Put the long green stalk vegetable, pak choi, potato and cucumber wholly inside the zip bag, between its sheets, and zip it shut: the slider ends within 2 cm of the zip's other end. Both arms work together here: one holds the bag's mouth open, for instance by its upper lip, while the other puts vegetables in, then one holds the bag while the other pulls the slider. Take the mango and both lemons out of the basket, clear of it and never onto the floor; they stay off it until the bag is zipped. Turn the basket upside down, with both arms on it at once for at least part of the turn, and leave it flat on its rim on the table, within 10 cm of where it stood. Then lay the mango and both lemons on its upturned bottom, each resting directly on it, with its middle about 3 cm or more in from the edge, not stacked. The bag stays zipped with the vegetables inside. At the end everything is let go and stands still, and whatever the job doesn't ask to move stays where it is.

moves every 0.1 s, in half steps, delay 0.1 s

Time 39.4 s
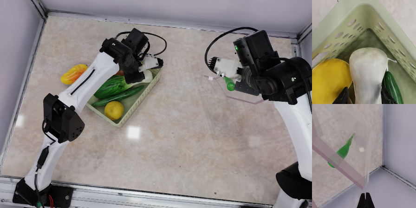C571 R566658332517583553522444580001 L485717354520597514524509403030

L497554492493502507483
L499550494493502507491
L497548492493502507500
L495544490491502509500
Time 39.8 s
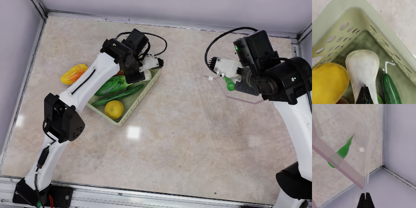C571 R566658332517583553522444580001 L485718355520597514524509403000

L495542490493502507500
L495542490493502507500
L495542490493502507500
L495542488493502507500
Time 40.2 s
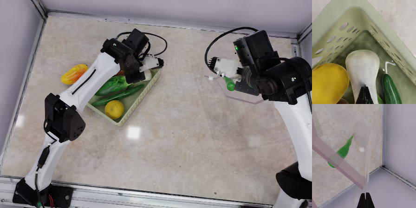C571 R566658332517583553522444580001 L485718355520597514524509403000

L495542488493502507500
L495542488493502507500
L495542488493502507500
L495542488493502507500
L493542489493502507500
L495542488493502507500
L495542488493502507500
L495542488493502507500
L495542488493502507500
L495542488493502507500
L500500500500500500500
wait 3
L494494499498500500519
L488484497498500502519
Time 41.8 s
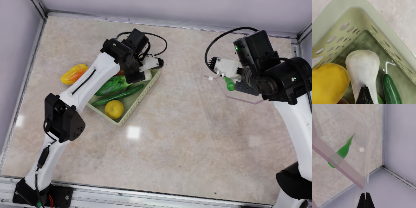C571 R566658332517583553522444580001 L485718355521597514524509403001

L483478494498502502536
L481470490498502500521
L477462490500502500533
L475452490500502500521
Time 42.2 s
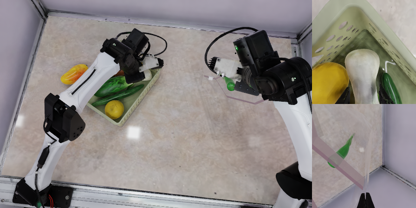C571 R566658332517583553522444580001 L485718355520597513524508403041

L479448492500502500513
L485440495
L492440499506502495500
L494450499506502495500
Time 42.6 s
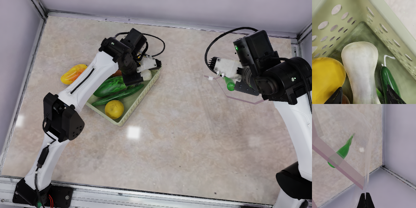C571 R566658332517583553522444580001 L482718354518598511524506403058

L494454499506502495500
L494452499506500495500
L496456498506500495500
L498468496
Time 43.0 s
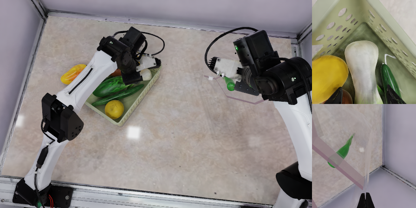C571 R566658332517583553522444580001 L482715354519597512523508403058

L497488494
L499508494
L500516498
L502512500
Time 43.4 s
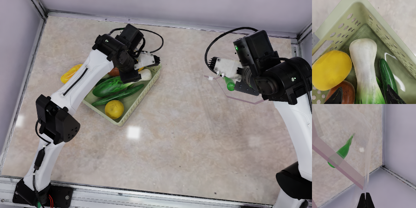C571 R566658332517583553522444580001 L481710354520597514523509403058

L502510502
L502510502
L502510502
L502510502
L502510502
L502510502
L502510502
L502508502
L500504502
L502498502
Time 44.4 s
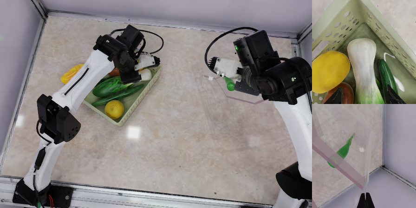C571 R566658332517583553522444580001 L481712353520597513523508403058

L502492502
L502490504
L502490502
L499512506
L495532509
